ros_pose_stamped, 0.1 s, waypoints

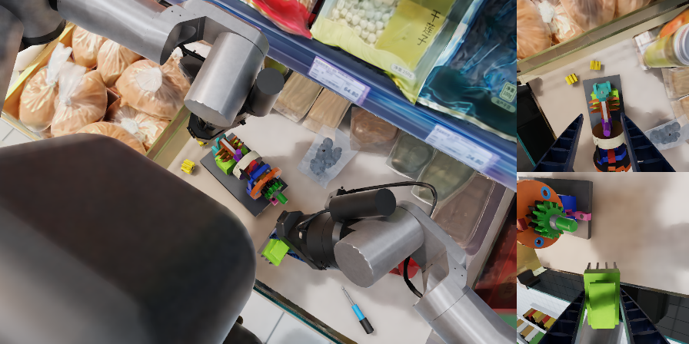R 238 -82 120, -11 44 -89, -9 -90 -44, 38. L 355 127 181, 8 23 -97, 94 -35 0, 48. Camera 112 -112 886, 28 18 -94, 54 -84 0
right_pose: {position: {x: 0.2376, y: -0.0820, z: 0.1199}, orientation: {x: -0.971, y: 0.031, z: 0.064, w: 0.226}}
right_gripper: {position: 0.0378}
left_pose: {position: {x: 0.3550, y: 0.1267, z: 0.1809}, orientation: {x: -0.814, y: -0.567, z: -0.101, w: 0.070}}
left_gripper: {position: 0.0478}

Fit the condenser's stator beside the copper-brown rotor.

right_pose: {position: {x: 0.2715, y: -0.0487, z: 0.1586}, orientation: {x: -0.898, y: 0.137, z: 0.109, w: 0.404}}
right_gripper: {position: 0.0000}
left_pose: {position: {x: 0.3453, y: 0.1123, z: 0.2026}, orientation: {x: -0.856, y: -0.510, z: 0.042, w: -0.073}}
left_gripper: {position: 0.0490}
